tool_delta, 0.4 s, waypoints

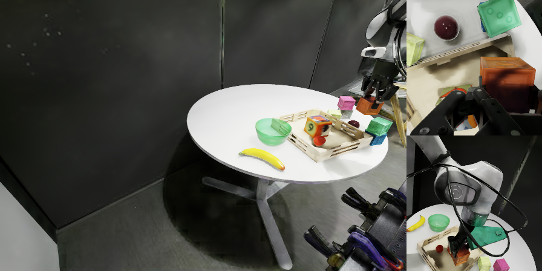R 642 355 709, -1 100 -1, 0 -1 -100, 48. Camera 542, -2 56 83, 100 4 0

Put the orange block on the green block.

R553502497500501483481
